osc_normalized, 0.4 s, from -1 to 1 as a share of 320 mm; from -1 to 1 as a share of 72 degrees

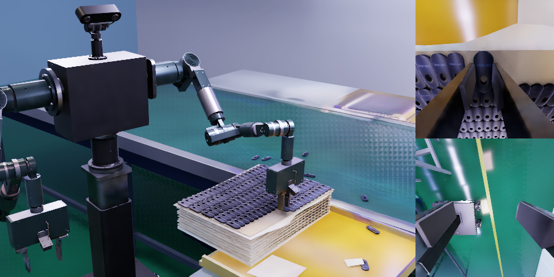R 480 -425 140, 2 0 -100, -1 -100 0, 80. L 667 342 132, 0 -1 -100, 8 -100 1, 20. Base. Camera 1659 -801 919, -73 59 -34, 63 78 0

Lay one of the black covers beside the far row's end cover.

[0.000, 0.000, 0.000, 0.000, 0.000, 0.000, -1.00, -0.006, 0.006, -0.016, 0.001, 0.000, 0.000, 1.00, 0.000, 0.000, 0.000]
